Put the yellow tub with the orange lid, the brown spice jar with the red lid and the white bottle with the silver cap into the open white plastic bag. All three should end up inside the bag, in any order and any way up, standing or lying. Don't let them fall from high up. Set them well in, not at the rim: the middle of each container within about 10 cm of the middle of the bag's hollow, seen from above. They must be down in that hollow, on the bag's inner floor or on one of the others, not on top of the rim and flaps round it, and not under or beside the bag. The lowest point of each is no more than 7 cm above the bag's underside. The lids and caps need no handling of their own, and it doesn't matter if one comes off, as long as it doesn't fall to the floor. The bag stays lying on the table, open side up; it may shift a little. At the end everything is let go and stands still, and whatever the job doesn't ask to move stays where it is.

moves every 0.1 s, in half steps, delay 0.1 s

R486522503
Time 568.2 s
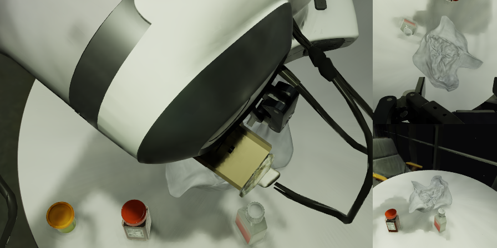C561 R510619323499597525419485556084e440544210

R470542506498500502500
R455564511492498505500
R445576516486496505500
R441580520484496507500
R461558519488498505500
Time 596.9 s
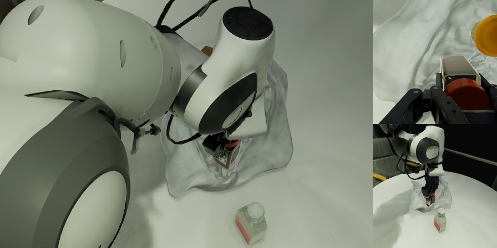C561 R520715357498600499559502581043e465576283

R505500508
R505498508
R505498508
R505498508
R505498508
R505498508
R504500506
R502500504
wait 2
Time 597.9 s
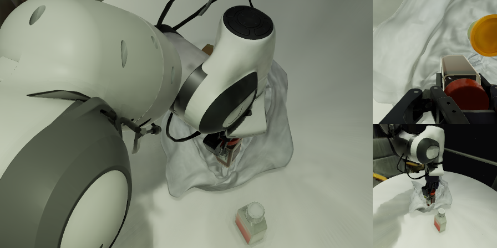C561 R520715358499600500560501580043e466577283

hold
hold
R500500498498500498517
R500500498498500500517
R500500498498498500517
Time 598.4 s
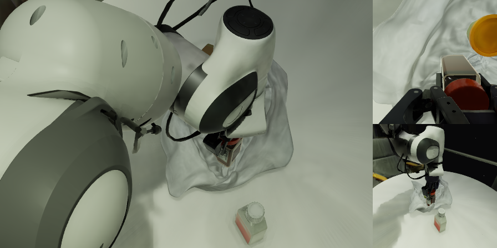C561 R521715358499600500561501579045e466577283

R500498498498498500511
R500494500
R500490498
R502490498
R502490494
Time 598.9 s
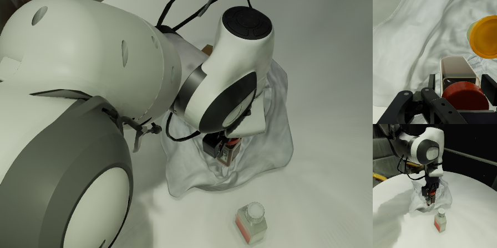C561 R521716359499600500560501580059e466578284

R500492494
R499492492
R499492492
R500470494
R498446496
R499418488500508500500
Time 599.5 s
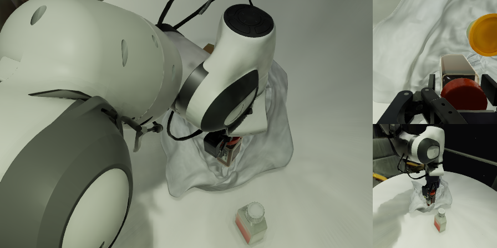C561 R521714358499600499560501580059e465576283

R501396478502516500500
R506398441502530498513
R510410405500538500513
R509438385500540500524
R508462381500538500512
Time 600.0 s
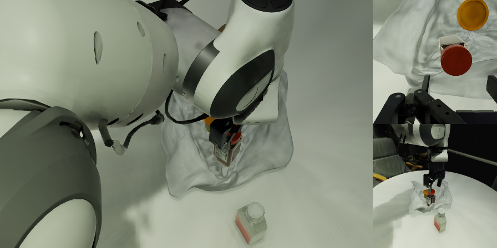C561 R525697352500600499571500571073e463567275

R507478387500534500511
R507492397502532500500
R506500411502530498500
R505504424504526498500
R501502448504520498500
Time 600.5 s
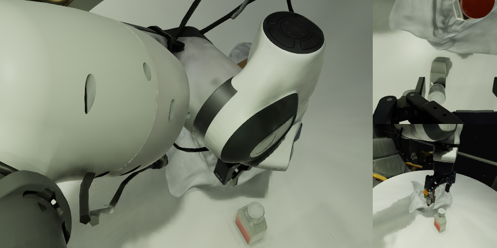C561 R529693332499600498584502554084e462559265

R501504458504516498500
R502504466504512498500
R502504468504510496500
R502504472504508496500
R502504476504508498500
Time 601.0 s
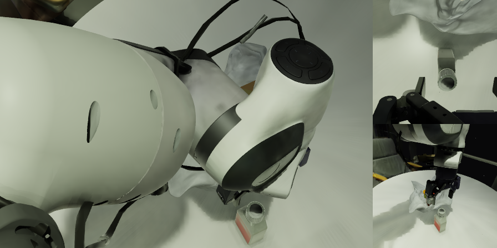C561 R530694324499600497588502547084e462557262

R501500482504506498500
R501502484504504498500
R501506486504504498500
R501508484504504498500
R501508486506502498500
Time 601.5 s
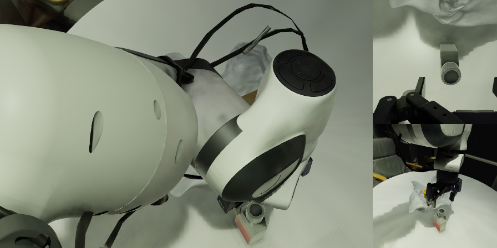C561 R531695321499600497589503546084e462556261

R501504490506502498500
R502502494506502498500
hold
hold
hold
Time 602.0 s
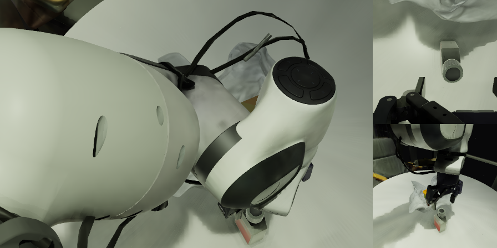C561 R531696319499600497589502545084e462556261

hold
R496498500
R494498502
R496500504
R496500504
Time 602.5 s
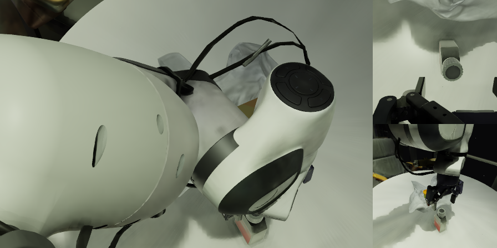C561 R531696319500600499590500545084e462556260

hold
hold
hold
hold
hold
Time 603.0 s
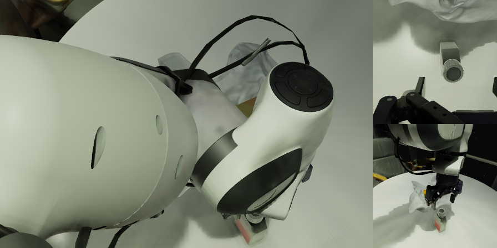C561 R531695319500600499590500544084e462555260

R500528500502498500500
R498554498
R498580496502496498500
R502598496502496496500
R506596498
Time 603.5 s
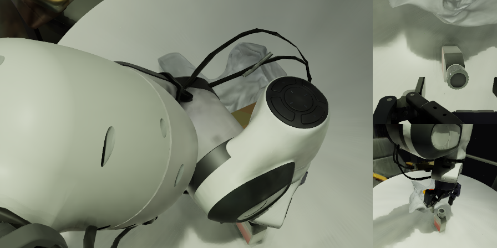C561 R529701319499600503589499545084e464557261

R508590499
R510568501
R510550505
R513530509
R513518511
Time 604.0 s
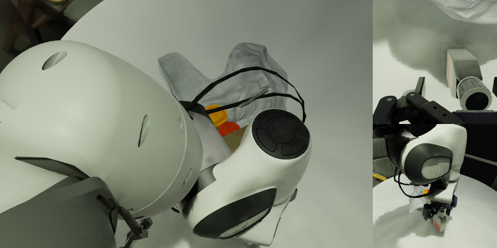C561 R529714318501600503589498546084e467563268

R513510511
R511510509
R511510509498500500460
R508510507498500500460
R508510507498500500460
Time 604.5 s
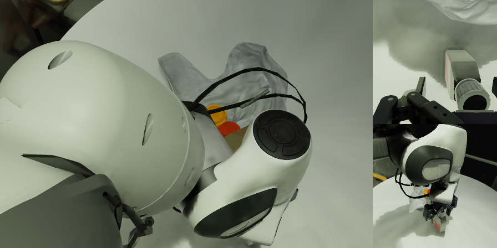C561 R529714318501600503589498546075e468563269

R504510504498500500460
R502508502498500502460
R500504500498500502460
R498500500500500502466
R498502498500500500466
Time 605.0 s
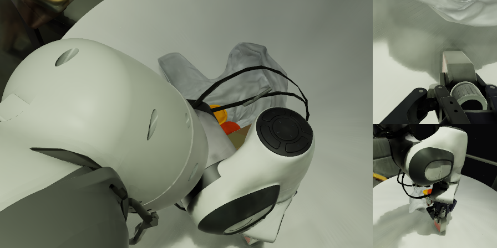C561 R531715319501600502589498546034e468565270

R498502498500500500467
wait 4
R498478498
R498454498
R498412500
R498372504
R496344528500498500490
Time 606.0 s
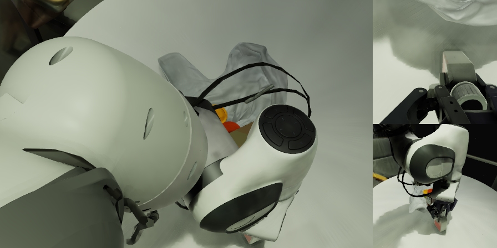C561 R531712319501600502588499547034e467563269

R491332549
R491346575500500500490
R496368592500500498490
R502404594498500496490
R508434590496500496490
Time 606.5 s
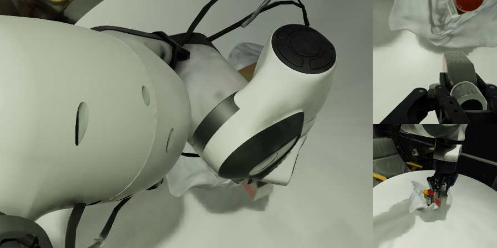C561 R530687333498600505587499550034e461556261

R514454585494500494490
R516472557494502494490
R518482563494502494490
R519484571494502494490
R516480585494502494490
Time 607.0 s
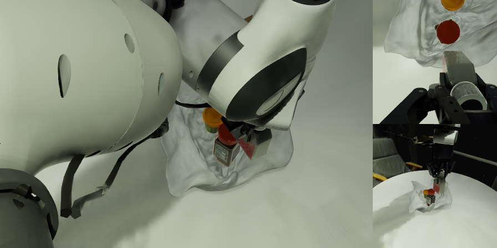C561 R529681347498600504585499552034e461559265

R514480567496504494490
R517486573496504496490
R517492577496504496490
R516494589
R515494571498506498490
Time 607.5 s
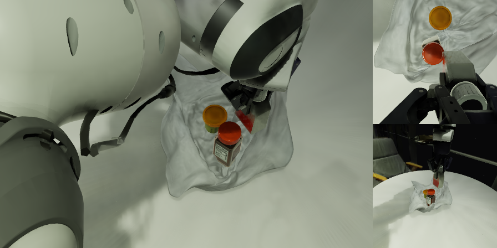C561 R530680361499600503584499554034e462565274

R517508571500506498490
R519520573500504498490
R519526579
R519544571
R518558561498504496490
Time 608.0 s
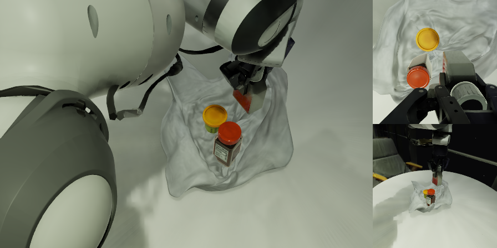C561 R530686374499600503583499556034e464575282

R517564549498504496490
R516570535500506496490
R518564525502506496490
R519554519502506496490
R519528515502506496490
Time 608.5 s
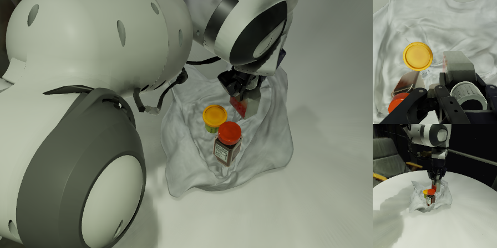C561 R530703379498600501582501557034e467587289

R517516517504506496490
R515508517504506496490
R513506517504506496490
R513504515504504494490
R515502515504504494490
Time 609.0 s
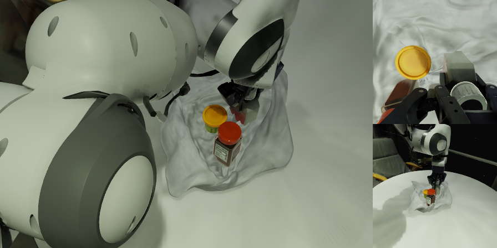C561 R530711379498600500583501556034e469593292

R515496515504504494490
R513494515504504496490
R513494515504504496490
R513494515504504496490
R513498515504504496490
